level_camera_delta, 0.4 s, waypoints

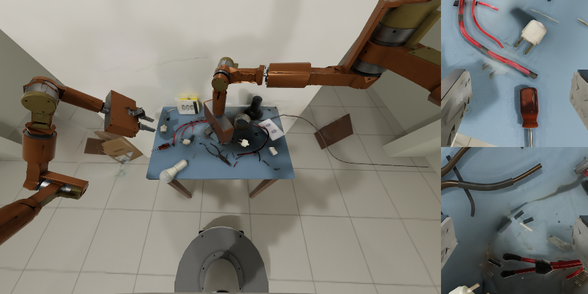R -19 542 347, -6 100 2, -48 -5 88, 54. L -290 469 356, 54 82 19, 34 0 -94, 44. Base. Head 0 62. Camera 640, 0 88 47, 100 0 0

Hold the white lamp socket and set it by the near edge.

R363502421494477503499 L500500500500500500501 B500500501 E500500
